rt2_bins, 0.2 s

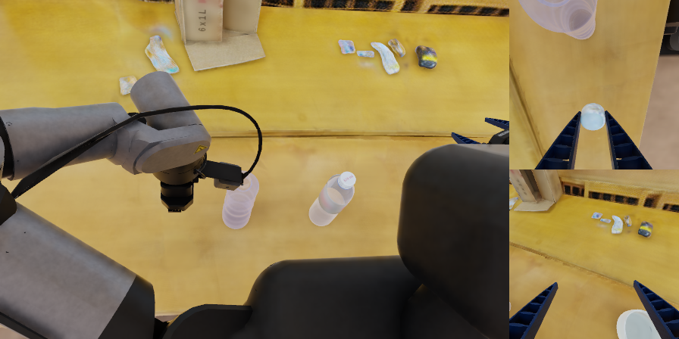R 440 -400 250, 74 34 -58, 40 -92 -2, 101. L 301 253 211, 1 -1 -100, -100 0 -1, 30. Camera 0 206 958, 43 -13 -89, -6 -99 12

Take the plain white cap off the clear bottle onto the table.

0 128 128 128 128 128 128 0 124 142 109 128 128 128 255
